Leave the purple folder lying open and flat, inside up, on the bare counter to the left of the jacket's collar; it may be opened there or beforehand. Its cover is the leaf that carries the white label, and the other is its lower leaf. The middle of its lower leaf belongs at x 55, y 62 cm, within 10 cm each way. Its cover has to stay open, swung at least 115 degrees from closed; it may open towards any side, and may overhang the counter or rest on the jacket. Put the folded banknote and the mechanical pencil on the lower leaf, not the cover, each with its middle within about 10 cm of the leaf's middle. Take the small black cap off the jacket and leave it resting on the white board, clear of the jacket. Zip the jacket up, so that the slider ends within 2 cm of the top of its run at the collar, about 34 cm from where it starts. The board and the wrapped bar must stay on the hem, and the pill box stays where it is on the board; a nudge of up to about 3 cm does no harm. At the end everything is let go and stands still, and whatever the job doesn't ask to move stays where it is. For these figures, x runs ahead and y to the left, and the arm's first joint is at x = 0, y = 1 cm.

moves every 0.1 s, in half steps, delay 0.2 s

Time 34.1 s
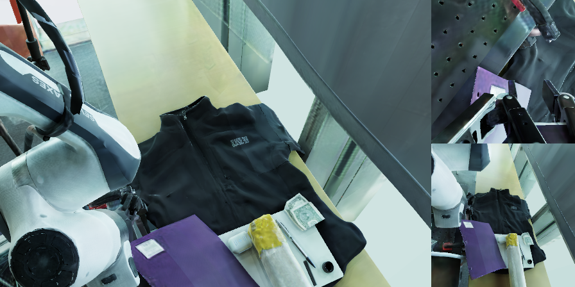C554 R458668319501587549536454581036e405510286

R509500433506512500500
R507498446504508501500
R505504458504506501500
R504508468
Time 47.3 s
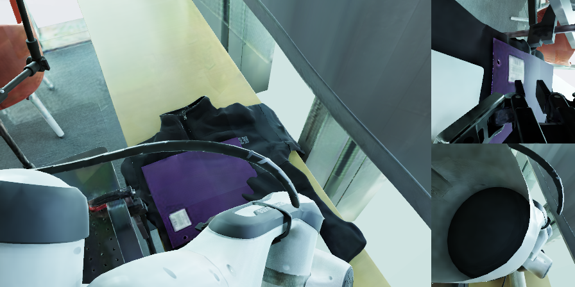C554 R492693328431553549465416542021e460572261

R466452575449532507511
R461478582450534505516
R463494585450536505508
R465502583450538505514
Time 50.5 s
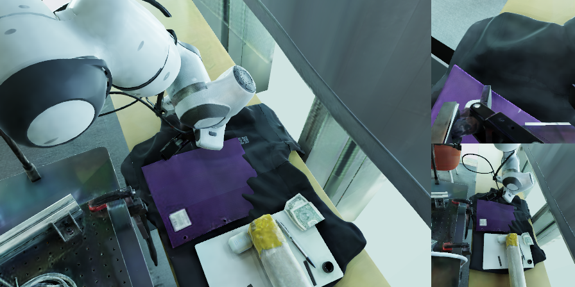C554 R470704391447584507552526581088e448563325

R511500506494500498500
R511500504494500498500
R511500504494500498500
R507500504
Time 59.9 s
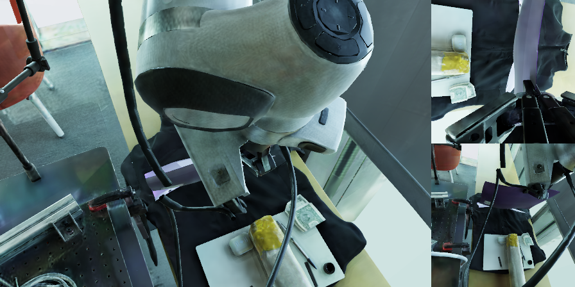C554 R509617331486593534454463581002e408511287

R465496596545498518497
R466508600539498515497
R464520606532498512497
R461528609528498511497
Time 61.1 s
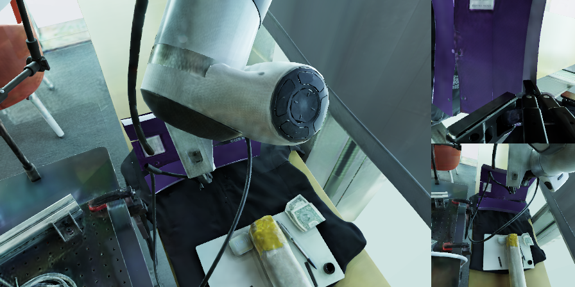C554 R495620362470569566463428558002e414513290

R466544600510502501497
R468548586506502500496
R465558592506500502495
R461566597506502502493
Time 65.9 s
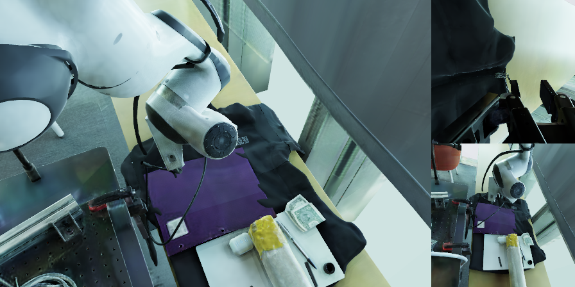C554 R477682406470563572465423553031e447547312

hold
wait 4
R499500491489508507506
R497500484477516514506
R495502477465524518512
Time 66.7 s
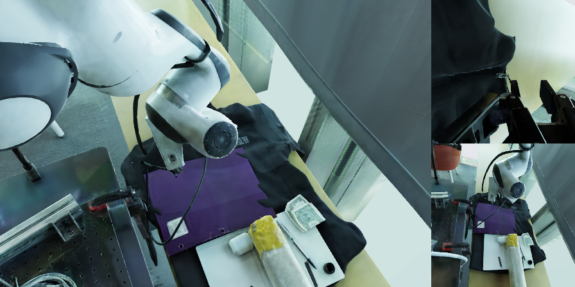C554 R477682407470563572464423553031e446547312

R492500472458526520507
R489496469453526521511
R486492464452526520506
R486492458451526522511
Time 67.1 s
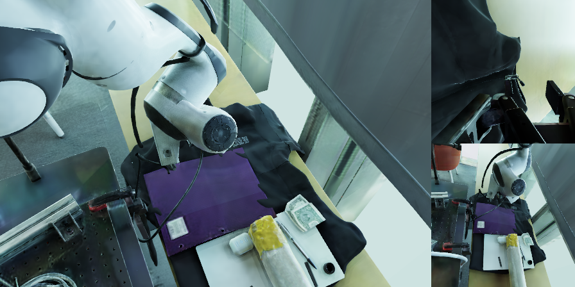C554 R478683405471568567479427565045e444545315

R487494454451528522506
R488496452451528522511
R485498453452528520506
R483498455451528522511
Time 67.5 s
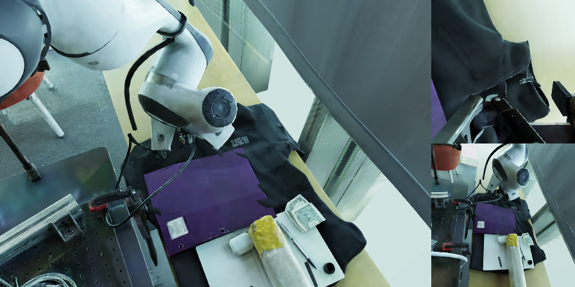C554 R477683403470577557494439579056e439543319

R480496456453528523506
R482498457455528523510
R486498460455528523505
R489502463455528523510
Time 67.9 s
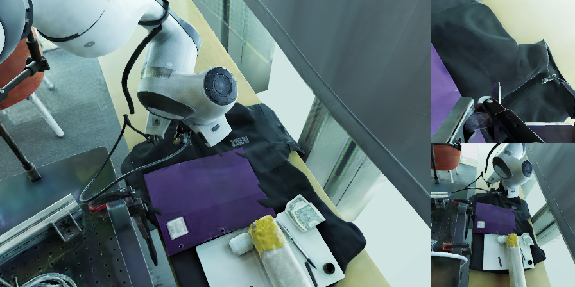C554 R476684398468585542514461591070e434541324

R492506466455528523505
R493514468455528523509
R493524468453528523500
R495540469452528525508
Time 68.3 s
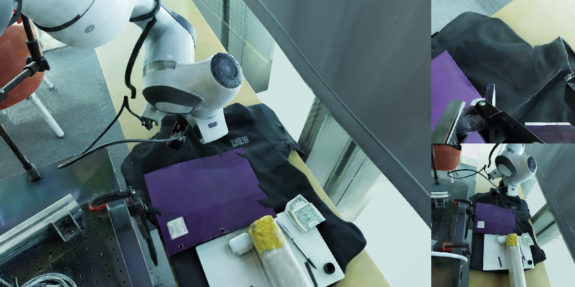C554 R474684394463588531528479594080e431540327

R496554472452528525500
R500572475455526521500
R501580477458522518500
R502580482464518516500
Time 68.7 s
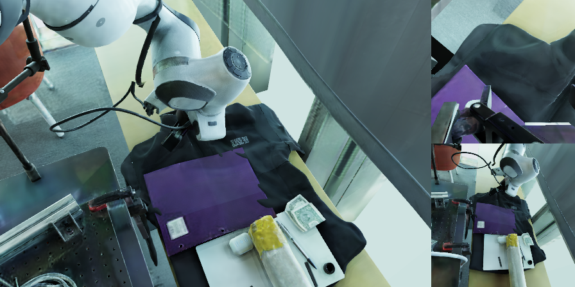C554 R472687390455587517544505590088e432545331

R504560487474512510500
R506550489479508506500
R507540492484504503500
R505534491486502504500
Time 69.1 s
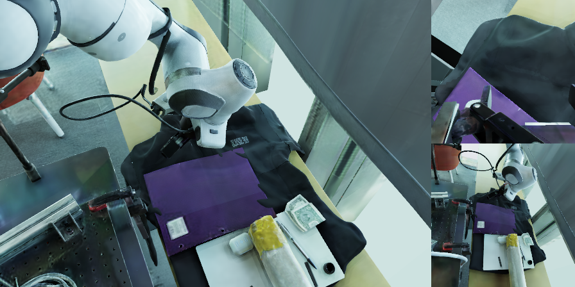C554 R472696388449586510551520583088e434554335

R503532490489502503500
R503530490489502503500
R502530488489502503500
R502528488489502503500
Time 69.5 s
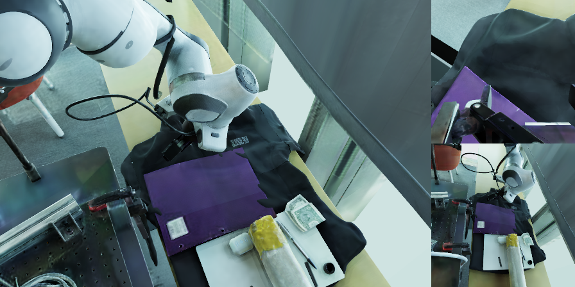C554 R472700388448585509552524582088e436558337

R502528488489502503500
R502522488491500501500
R501516490491500501500
R501512490491500501500
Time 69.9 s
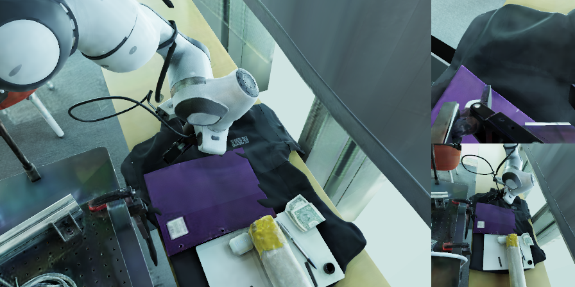C554 R472703388448585508553525581088e436561337

R501508490491500501500
R501506490491500501500
R502506488491500501500
R501506490494500500500
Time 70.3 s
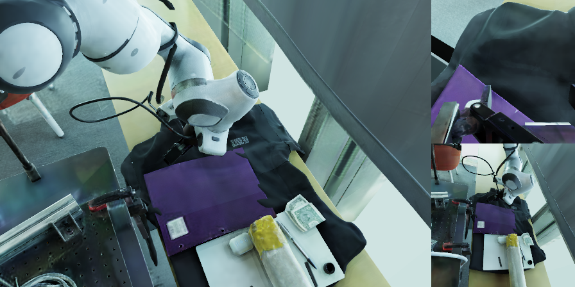C554 R472704388447585507553526581088e437562338

R502506494
R501504498
hold
hold
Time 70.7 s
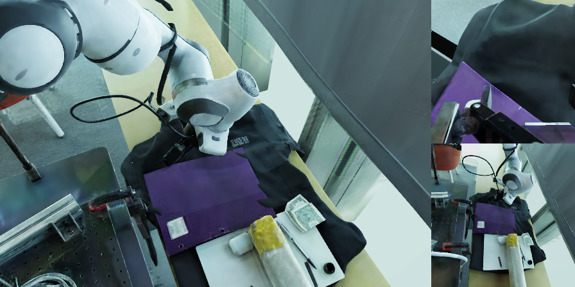C554 R472705386448585504553529580088e437563338

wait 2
R501504492
R503508484
R505512477
R507514471
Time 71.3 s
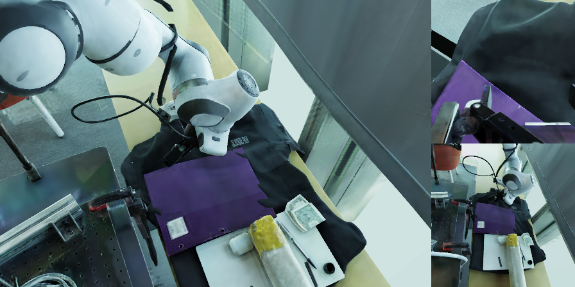C554 R473706386448585504553529580088e437563338

R507510471
R507506471
R507502471504496499500
R505500470504494499500
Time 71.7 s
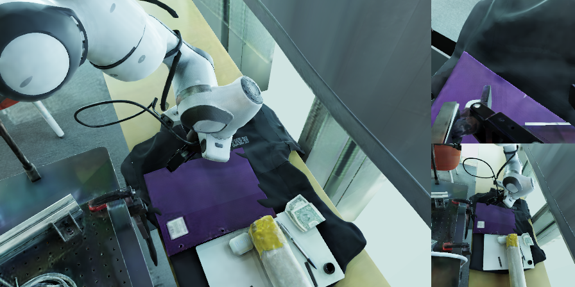C554 R474707383447585504554530578088e439564337

R503500472504494499500
R500498473504494499500
R498498474
R497496476
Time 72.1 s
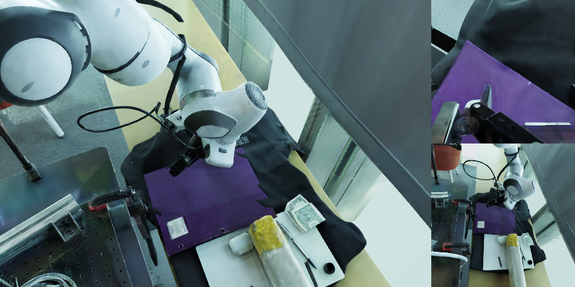C554 R476708380447585504554530579088e440564335

R497494478
R496490480
R496484480
R496476480
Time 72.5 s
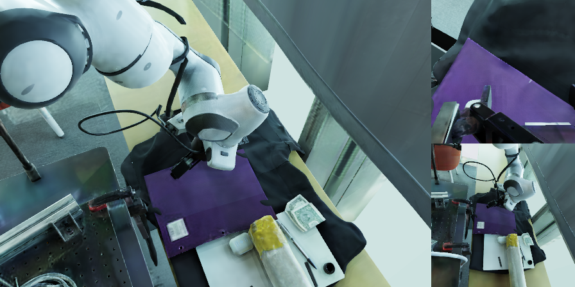C554 R477708378447585505554530579088e440564335

R497464478
R497452476
R498436472
R500426468
R502416461503494499500
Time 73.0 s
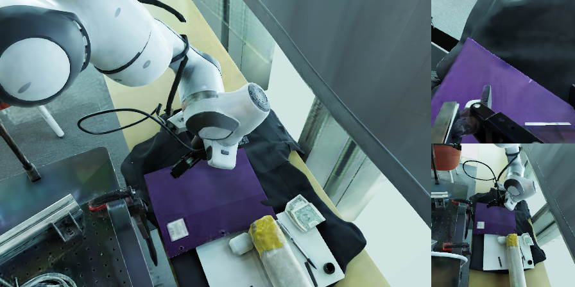C554 R477706378447585505554529579088e440562334

R504410453501492496500
R510406442505482491500
R512406435509474486500
R516404423512468481500
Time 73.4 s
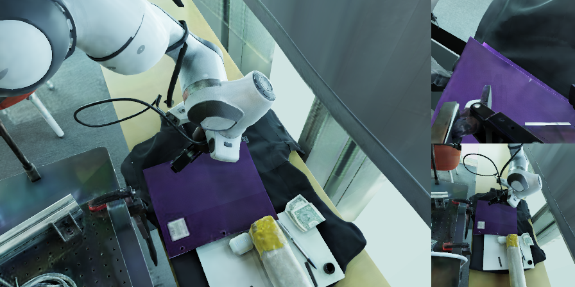C554 R479696376447585504552529580088e438555332

R518404416512464476500
R527404404511460472500
R531406396510458470500
R535412391508456467500
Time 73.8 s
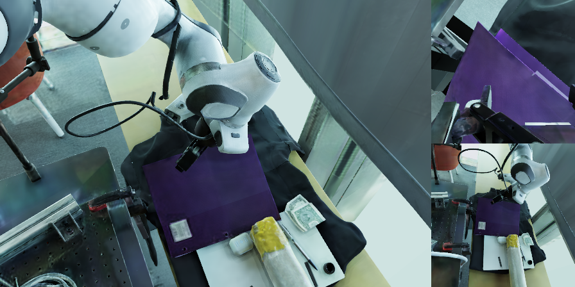C554 R483683369453588500541522588088e434544328

R535422389507456466500
R537430398505454466484
R537438409502452467484
R532446426503448472470
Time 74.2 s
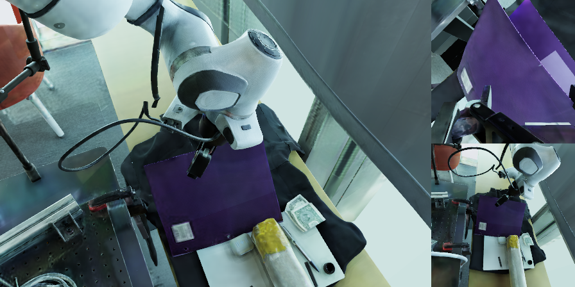C554 R491670356466594494525515596086e429533321

R527448441504446474480
R521454454503444476466
R517460461503442478473
R511466466502442480465
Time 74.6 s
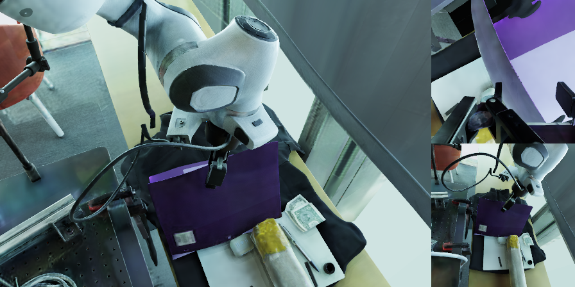C554 R499662345482597487504514599060e424526315

R505474470504446482475
R499480477504456487484
R494484479504458487476
R493486481502458486483
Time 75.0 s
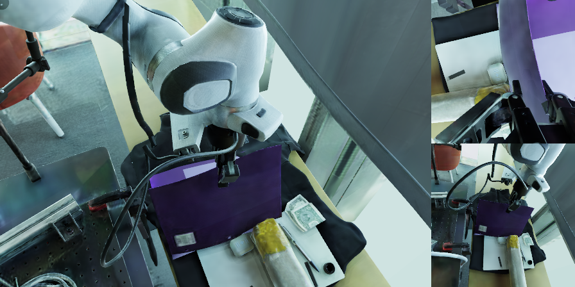C554 R504658340493598483483516597026e421522312

R491486482502458486486
R487488489503468490500
R485488489504470495500
R487488488504468499500
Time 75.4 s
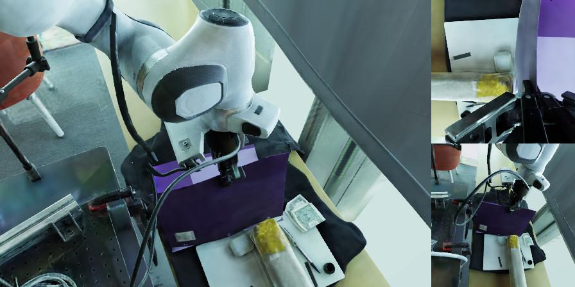C554 R506657337503598481466518592003e419520310

R489488488504468501500
R488490490504476501490
R488490492504484499496
R487492496504488499497
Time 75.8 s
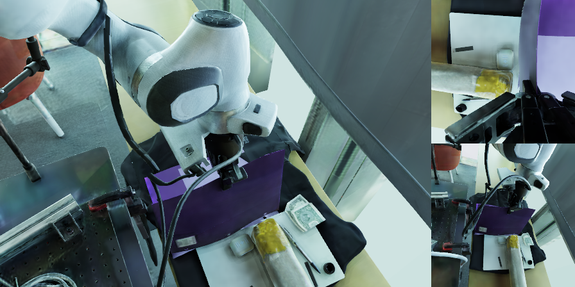C554 R506657335505598481456519588003e418520309

R487492496505490497497
R487492496505490497497
R487492496505492497497
R489492496504494499497
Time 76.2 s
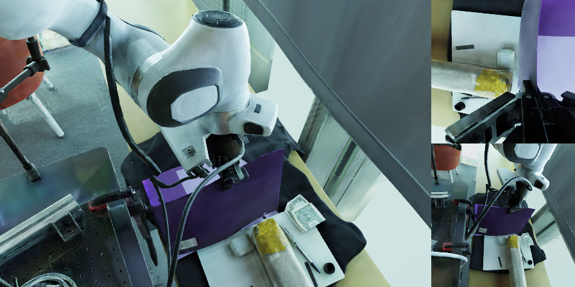C554 R507657335505598481453519586003e418519309

R490492499
R495494503
R497498503
hold
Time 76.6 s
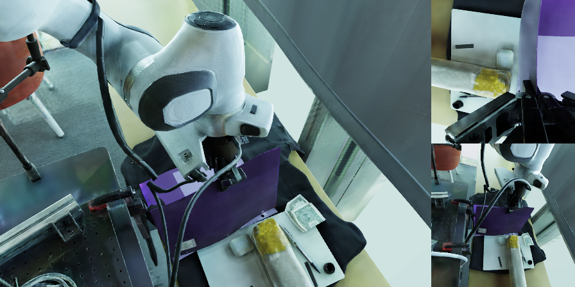C554 R505656334506598483451518585003e416518307

R501504503
R503504503
R503504503
R503504503
R503504503
R503504503
R503504503
R503504503
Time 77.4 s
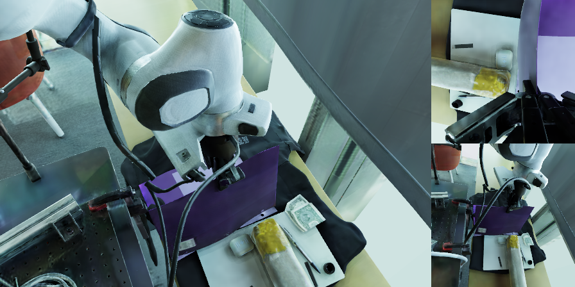C554 R505655334506598484450517585003e416517306

R513476511511506504497
R523448520521510507497
R537410510530510512497
R540380494533510515497
R535360476539506517497
R526352464543504518497
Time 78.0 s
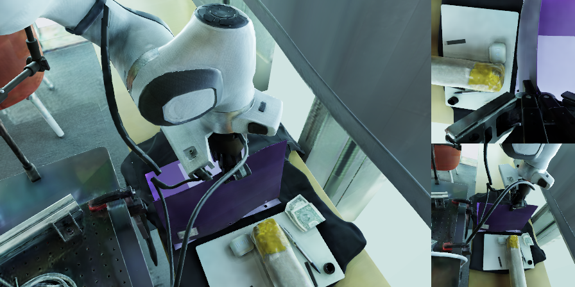C554 R508650337503600493454508588003e416517305

R510390474531500514497
R499430485518498510497
R489470501508498507497
R486492512503498505497
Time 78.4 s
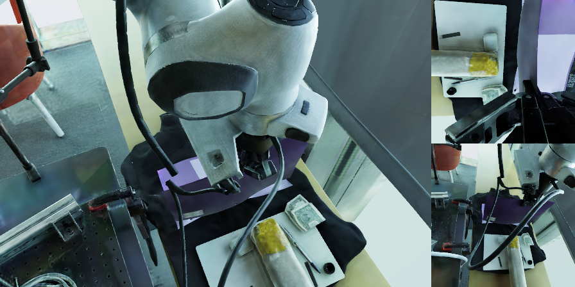C554 R514632331497599510457489590003e413514297

R488498511
R490498505
R494498500
R497496495
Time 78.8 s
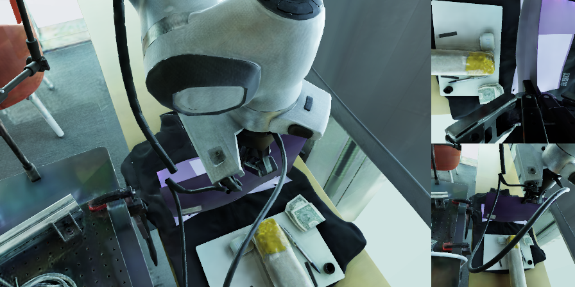C554 R513630333495599512456487589003e412513296

R501496496
R501494498
R502494501
R501496503
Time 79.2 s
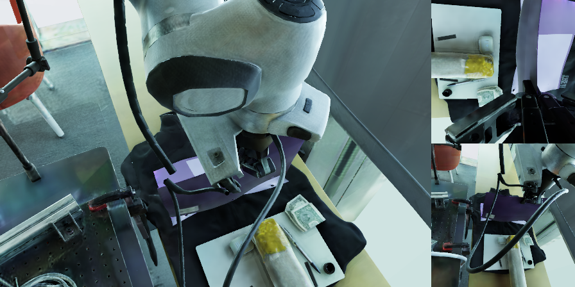C554 R512630332494599512457486589003e412513295

R499496502
hold
hold
hold
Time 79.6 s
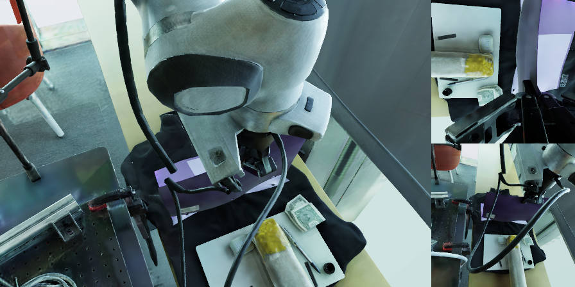C554 R513630332494599512456486589003e412513295

R497464503515500507497
R494430506532500512497
R493408508543500516497
R494400506549498518497
R489418515549498518497
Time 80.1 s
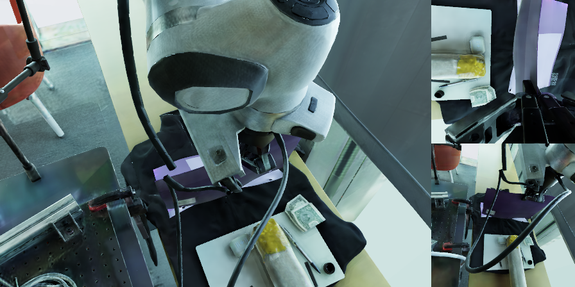C554 R512627334491598518458480588003e412513295

R484440524549498518497
R475476547545498516497
R467502563543498516497
R472516556532498512497
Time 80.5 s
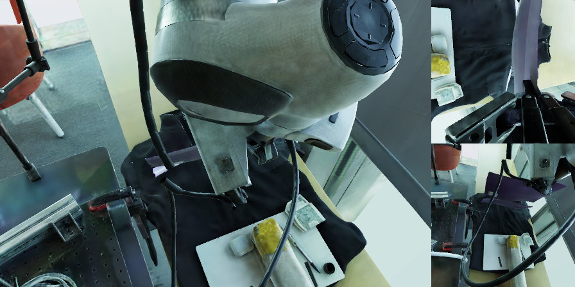C554 R509612336482588543461453580003e410512290

R469534559524500512497
R467544563518500510497
R462550572518500508497
R470544555513500506497
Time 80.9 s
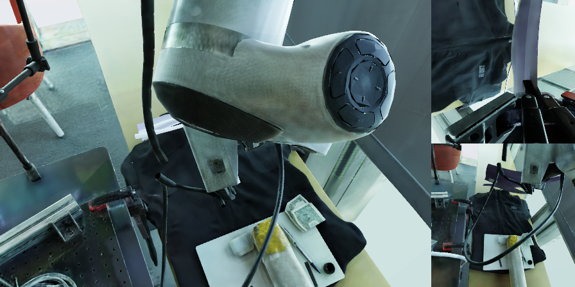C554 R504610347475575561465434567003e412512291

R470548555509500505497
R470550560506502502497
R469556570506504502497
R476552555
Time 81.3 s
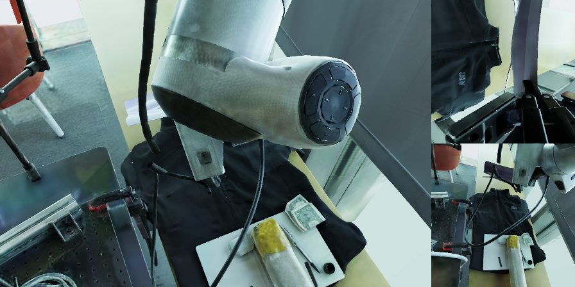C554 R499613356471569566468428561003e413513292

R475554557503502499497
R475556559
R472558569501504498497
R479554554
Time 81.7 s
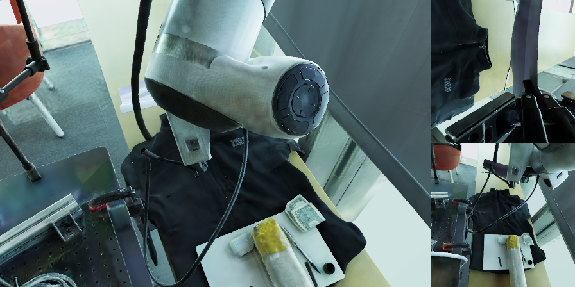C554 R494618367469565569469424557003e414514295

R475556557
R477558560
R474562567
R479556552
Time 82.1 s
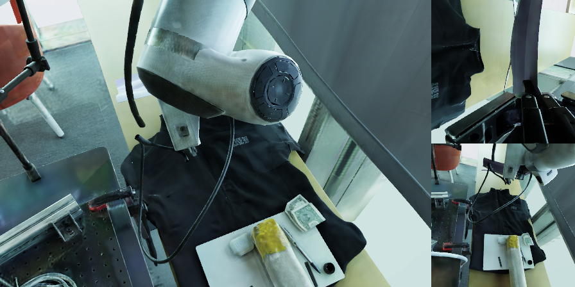C554 R490622378469564571470423556003e415515298

R479558554497502497497
R478560556
R475562565
R482558551494504498497
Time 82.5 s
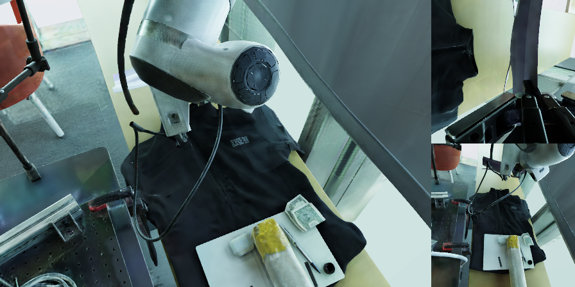C554 R485626388469563571470422555003e416516302

R483566553494504498497
R487572555495504496497
R487580561495504496497
R493572548495502496497
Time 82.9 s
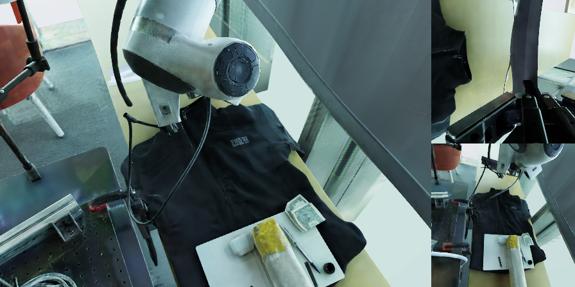C554 R480631397468562571470422555003e417518306

R495586541495502496497
R502596534495502496497
R503610530493504496497
R505596523493502496497
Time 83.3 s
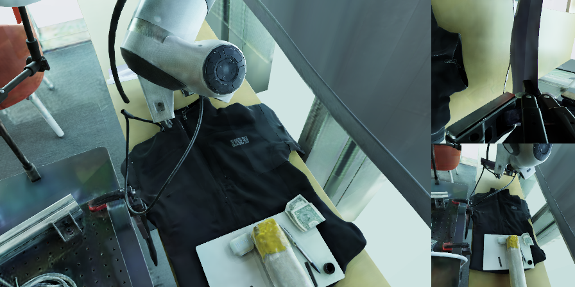C554 R476639405468562572471422555003e420521311

R506604514494502494497
R510608509494502494497
R511618504494502494497
R510604501493502496497
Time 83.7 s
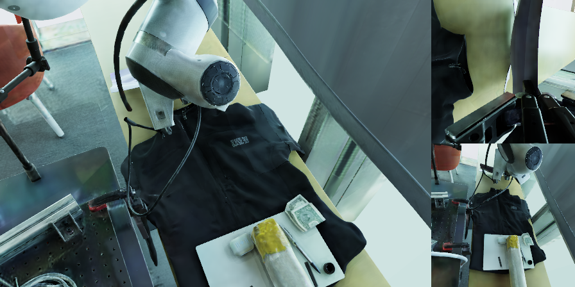C554 R475650409468562572471422555003e424526315

R510608501491502495497
R510606501491502495497
R510604501492502493497
R509600499492502493497
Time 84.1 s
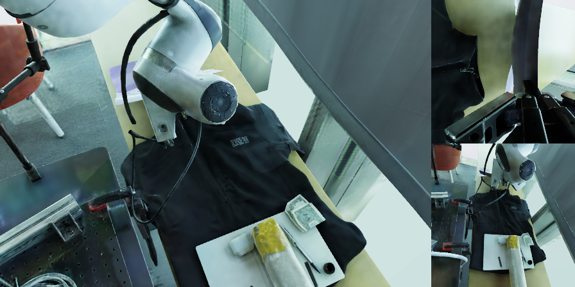C554 R475661410469563571471422556003e429532320

R510590495492502493497
R509580492494502494497
R509560492493502496497
R510552488495502496497
